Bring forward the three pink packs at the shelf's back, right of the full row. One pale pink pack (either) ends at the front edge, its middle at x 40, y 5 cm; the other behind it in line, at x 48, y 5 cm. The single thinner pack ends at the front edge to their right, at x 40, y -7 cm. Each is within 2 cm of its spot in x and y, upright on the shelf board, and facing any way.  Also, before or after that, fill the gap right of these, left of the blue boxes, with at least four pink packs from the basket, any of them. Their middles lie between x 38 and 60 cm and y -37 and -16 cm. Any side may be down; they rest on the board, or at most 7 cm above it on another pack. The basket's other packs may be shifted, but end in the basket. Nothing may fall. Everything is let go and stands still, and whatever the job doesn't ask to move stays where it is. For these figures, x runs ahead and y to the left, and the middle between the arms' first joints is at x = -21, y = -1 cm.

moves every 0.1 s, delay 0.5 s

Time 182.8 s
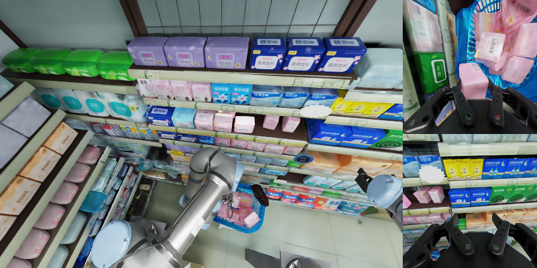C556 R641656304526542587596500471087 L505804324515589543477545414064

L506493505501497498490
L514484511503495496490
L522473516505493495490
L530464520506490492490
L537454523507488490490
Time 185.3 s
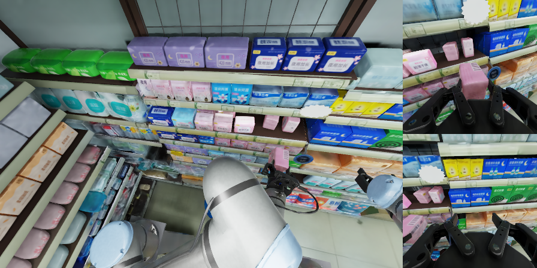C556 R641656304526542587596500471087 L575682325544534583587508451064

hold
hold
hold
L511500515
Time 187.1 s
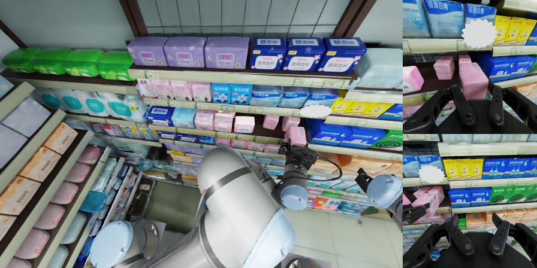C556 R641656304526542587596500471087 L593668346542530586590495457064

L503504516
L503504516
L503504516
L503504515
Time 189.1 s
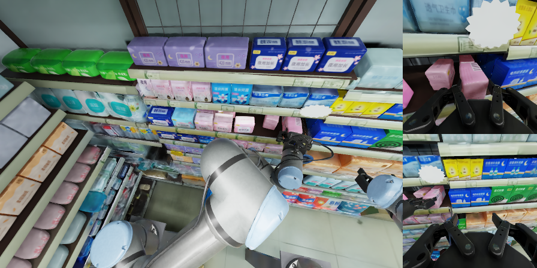C556 R641656304526542587596500471087 L596672363542530586590495457064

L501501503
L500500503
L500500503
L500500503
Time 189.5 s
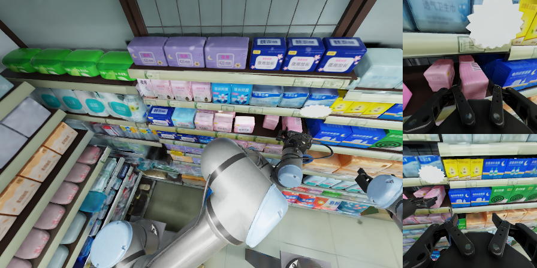C556 R641656304526542587596500471087 L597672365542530586590495457063

L501500503
L501501503
L501501504
L501501503
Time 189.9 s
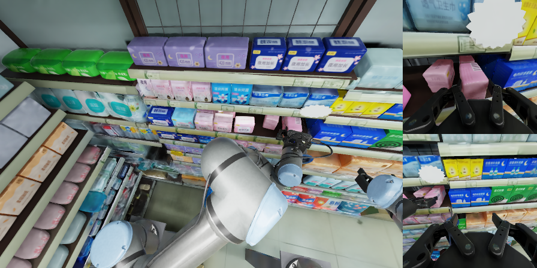C556 R641656304526542587596500471087 L597673366542530586590495457063

L500501503
L500501502
hold
hold
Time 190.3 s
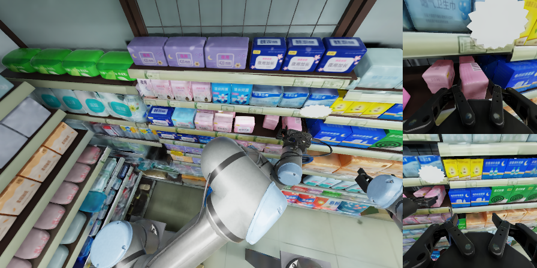C556 R641656304526542587596500471087 L597673367542530586590495457063

hold
hold
L500500501500500500517
L500500500500500500517
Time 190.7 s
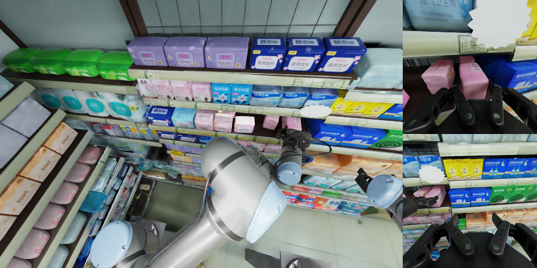C556 R641656304526542587596500471087 L597673368542530586590496457063

L500500500500500500517
L500500500500500500513
hold
hold
hold
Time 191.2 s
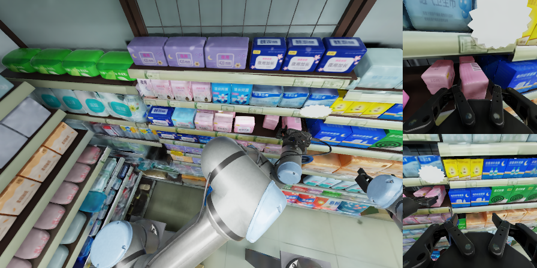C556 R641656304526542587596500471087 L597673368542530586590495457065

hold
hold
hold
hold
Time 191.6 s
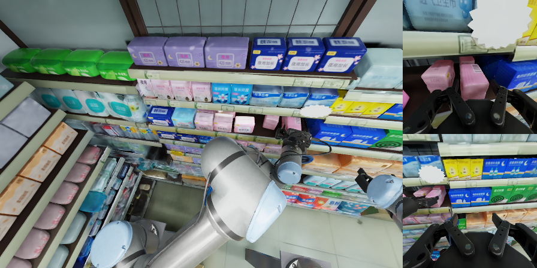C556 R641656304526542587596500471087 L597673368542530586590495457080

hold
L498499496
L496497492
L495496489
L497494490
L497495491
L497494492
L497495492
L498495493
L498496494
L498495495
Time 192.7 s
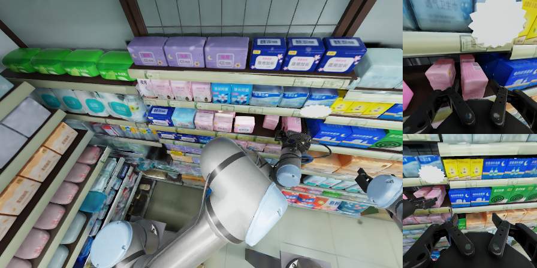C556 R641656304526542587596500471087 L595673365542531585590496457080

L498496495
L499495495
L499496495
L499496496
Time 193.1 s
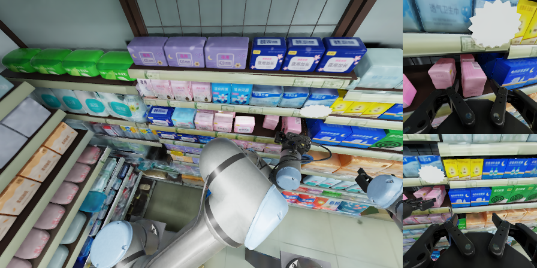C556 R641656304526542587596500471087 L594672362542531585590496457080

L499497496
L499496497
L499496497
L499496497
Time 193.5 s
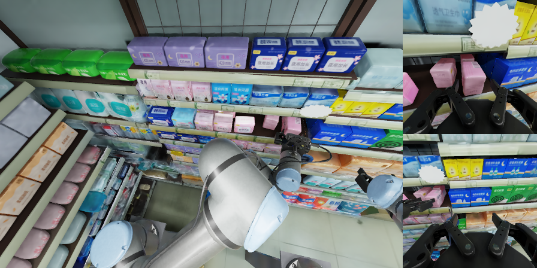C556 R641656304526542587596500471087 L594672361542531586590496457080

L499496496
L499496496
L499496497
L499497497
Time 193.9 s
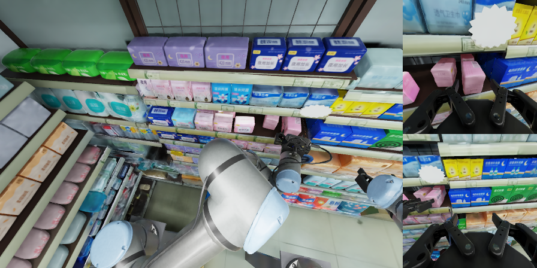C556 R641656304526542587596500471087 L593671360542531585590496457080

L499496497
L499496496
L500496497
L500497498
